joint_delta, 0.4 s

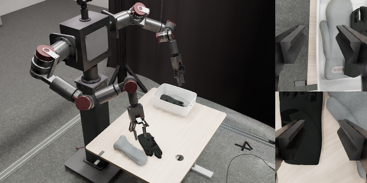R joints 156 -88 -122 -57 21 104 75, 474 -184 83, 27 -9 -96, -56 -82 -8, 44. L joints 44 39 -32 -114 -48 80 -75, 441 393 138, 36 -9 -93, 4 -99 11, 43. Camera 1203 -1302 1317, -46 69 -56, 83 56 0

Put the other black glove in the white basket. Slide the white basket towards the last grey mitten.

R526457505594479454534499 L500500500500500500500501
